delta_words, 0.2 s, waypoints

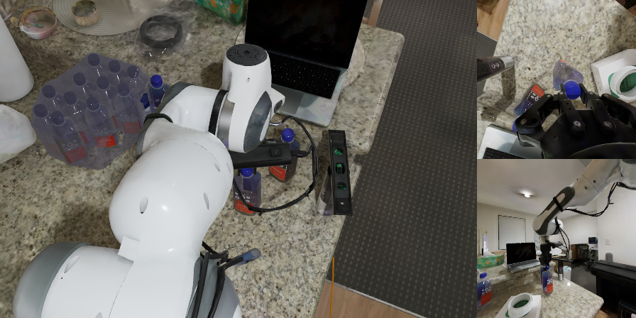R 19 856 557, 2 100 -2, -99 1 -11, 31. Camera 1034, 0 83 56, 100 0 0

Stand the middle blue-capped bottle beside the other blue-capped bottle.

R left 4 up 10 away 11 tipaway 1 ccw 1 tipleft 1 close 31
